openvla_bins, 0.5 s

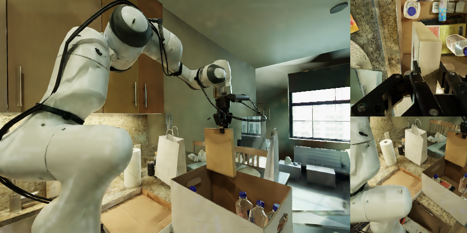R 247 73 709, 6 100 1, -79 5 -62, 24. Camera 547, -2 -100 0

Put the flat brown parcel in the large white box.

129 176 131 127 128 128 0
